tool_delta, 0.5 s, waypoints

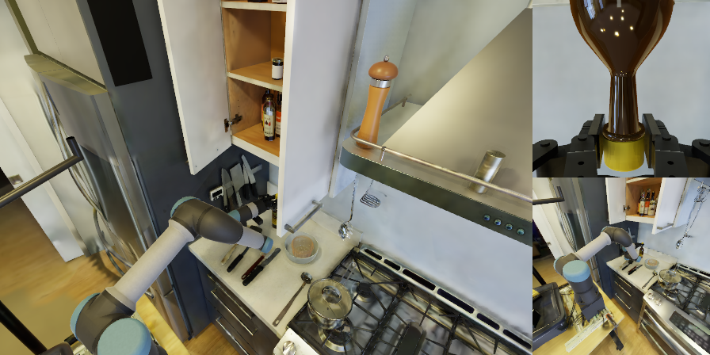R 59 923 1098, 77 6 63, -63 0 78, 27. Camera 1154, 0 58 81, 100 0 0

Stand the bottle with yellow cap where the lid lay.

R528500502500500500473
